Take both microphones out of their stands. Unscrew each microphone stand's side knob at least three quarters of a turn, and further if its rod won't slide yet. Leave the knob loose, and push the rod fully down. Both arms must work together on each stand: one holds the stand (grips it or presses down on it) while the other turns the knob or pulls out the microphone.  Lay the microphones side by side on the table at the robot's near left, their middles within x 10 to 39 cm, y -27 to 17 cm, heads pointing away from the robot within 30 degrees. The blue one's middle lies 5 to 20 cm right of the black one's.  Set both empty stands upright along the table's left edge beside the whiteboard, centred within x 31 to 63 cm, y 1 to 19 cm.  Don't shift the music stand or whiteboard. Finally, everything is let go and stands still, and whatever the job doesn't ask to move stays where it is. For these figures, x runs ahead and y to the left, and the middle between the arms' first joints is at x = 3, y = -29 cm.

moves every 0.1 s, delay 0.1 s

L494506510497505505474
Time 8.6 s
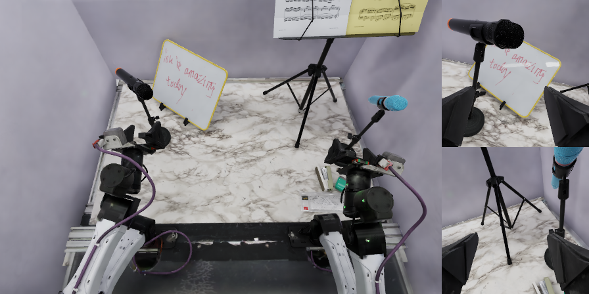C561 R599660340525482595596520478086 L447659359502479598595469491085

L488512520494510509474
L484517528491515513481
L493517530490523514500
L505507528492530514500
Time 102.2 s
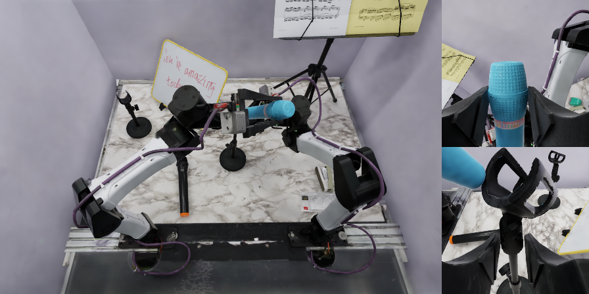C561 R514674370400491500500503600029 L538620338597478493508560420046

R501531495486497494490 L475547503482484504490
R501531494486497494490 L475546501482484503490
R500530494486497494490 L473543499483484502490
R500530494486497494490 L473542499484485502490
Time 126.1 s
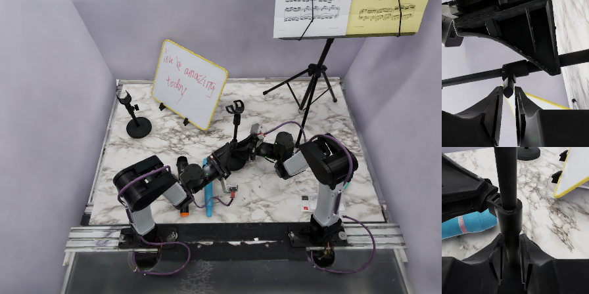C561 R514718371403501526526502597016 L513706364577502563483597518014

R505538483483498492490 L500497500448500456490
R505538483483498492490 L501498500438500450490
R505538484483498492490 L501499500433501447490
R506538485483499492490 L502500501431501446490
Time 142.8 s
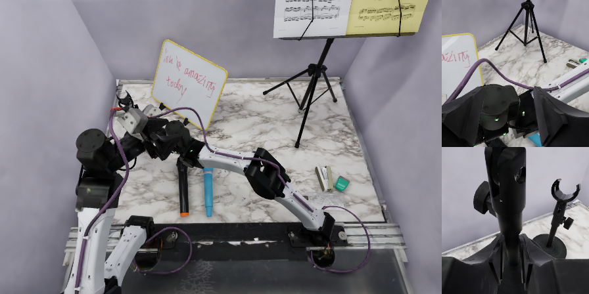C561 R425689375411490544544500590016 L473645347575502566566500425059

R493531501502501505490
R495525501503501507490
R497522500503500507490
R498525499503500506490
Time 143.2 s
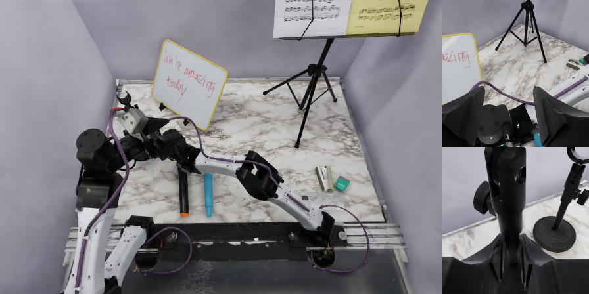C561 R423704376411496546546500589016 L473645347575502566566500425059

R499520498502500505490
R500526497501500502490
R502534496499500499490
R503543495498499496490
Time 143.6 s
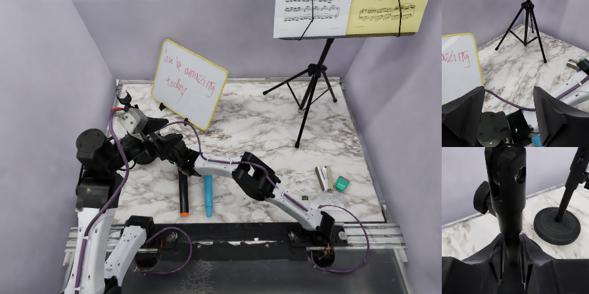C561 R423711376411499546546500589016 L473645347575502566566500425059

R503540495498499496490
R503533495499499497490
R503525495
R503517495500499501540
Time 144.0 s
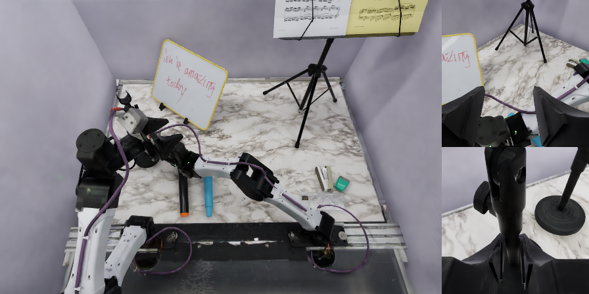C561 R424718376411504546546500589016 L473645347575502566566500425059

R502512495501499502540
R502512495501499502537
R504522494499499498505
R504529494497499495500
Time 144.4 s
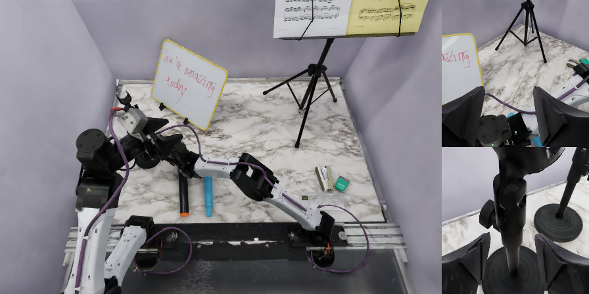C561 R423713376411496546546500589055 L473645347575502566566500425059

R504530494497499494500
R513512490497499495500
R522496486498499496500
R522487487
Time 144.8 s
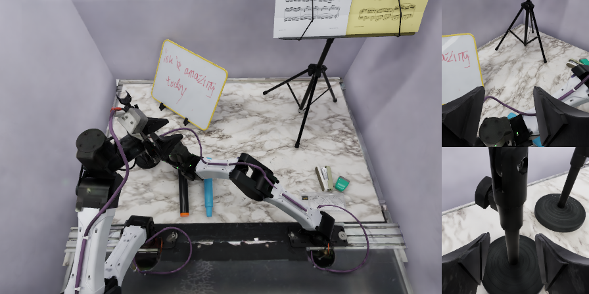C561 R426722374411503546546500589056 L473645347575502566566500425059

R521455488502500503500
R520433489504500508500
R523436487503500507500
R521443488503500506500
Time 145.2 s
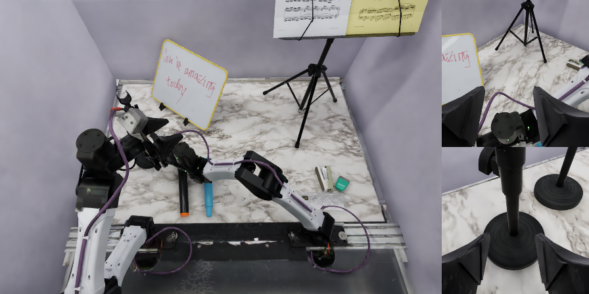C561 R435717369411507546546501589056 L473645347575502566566500425059

R517455490502500505500
R515468491501499503500
R512477492
R510480493
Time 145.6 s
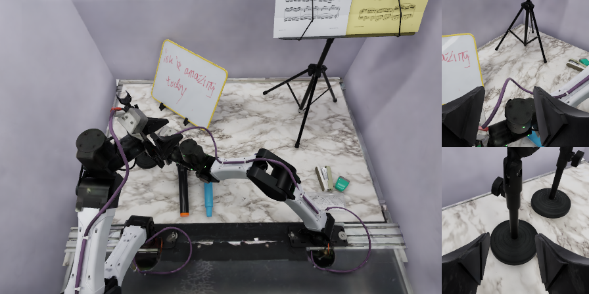C561 R440708367411504546546501589056 L473645347575502566566500425059

R508479495
R507478495
R507478495
R507479495
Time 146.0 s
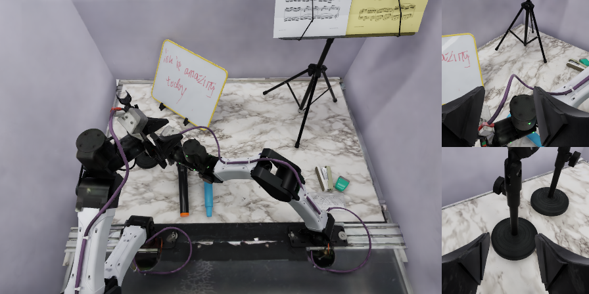C561 R442706366411504546546501589056 L473645347575502566566500425059

R507480495
R505482496
R504485497
R502488498
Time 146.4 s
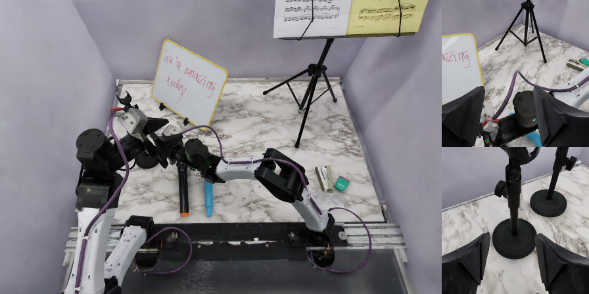C561 R444703365411503546546501589056 L473645347575502566566500425059

R502490498
R501489498
R501490498
R501490498
R501494498
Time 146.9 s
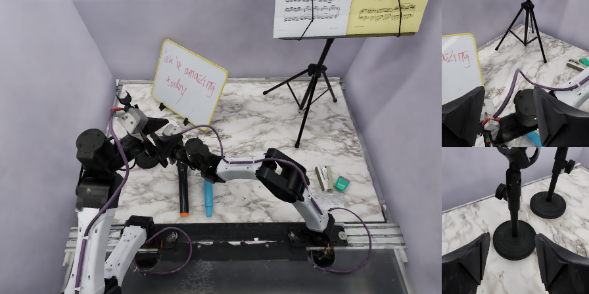C561 R444701365411501546546501589056 L473645347575502566566500425059

hold
R500504499
R500508499
R500507500
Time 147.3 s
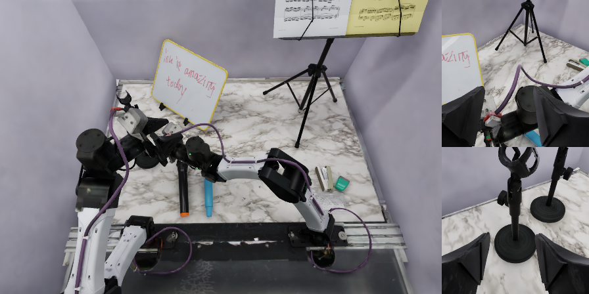C561 R444699365411501545545501589056 L473645347575502566566500425059

R500505500
R500504500
R500503500
R500503500
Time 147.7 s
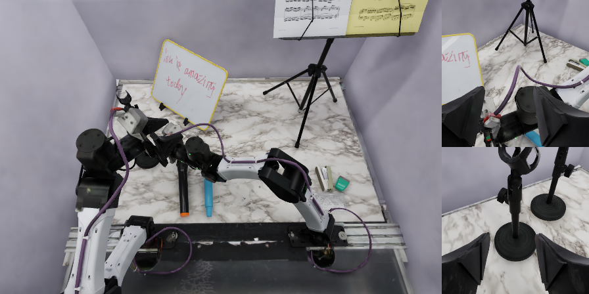C561 R444700364411502545545501589056 L473645347575502566566500425059

R500502500
hold
hold
hold
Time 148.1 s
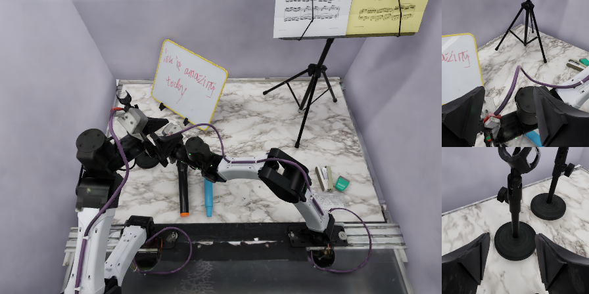C561 R444700364411502545545501589056 L473645347575502566566500425059

hold
hold
hold
hold
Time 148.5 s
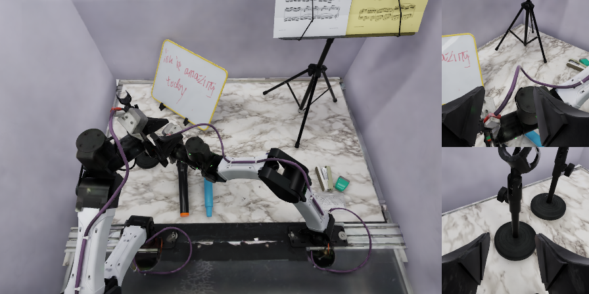C561 R444700364411502545545501589056 L473645347575502566566500425059

hold
hold
hold
hold
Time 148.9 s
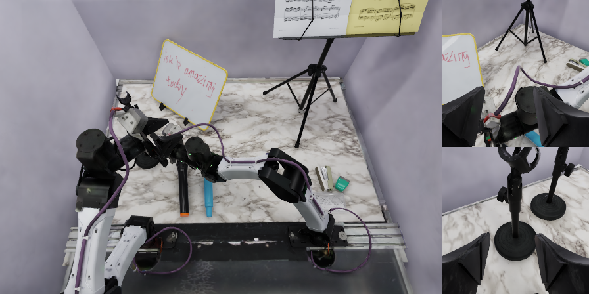C561 R444700364411502545545501589056 L473645347575502566566500425059

done
